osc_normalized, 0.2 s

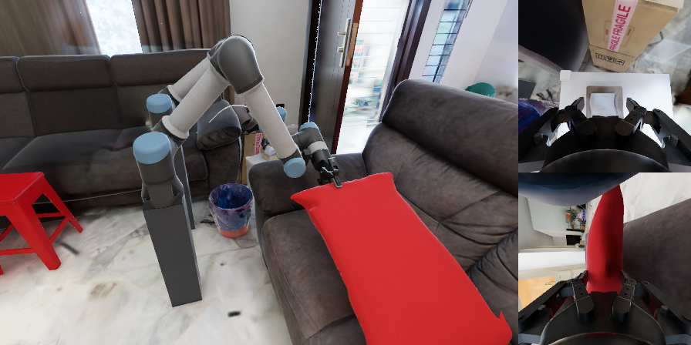R 584 -472 671, -4 -92 -39, 0 39 -92, 62. L 619 372 421, -10 33 -94, 96 28 0, 85. Camera 141 -1109 1204, 22 82 -53, 96 -26 0

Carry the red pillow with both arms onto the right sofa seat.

[0.014, -0.266, -0.065, 0.000, 0.000, 0.000, 0.34, 0.000, 0.000, 0.000, 0.000, 0.000, 0.000, -1.00]
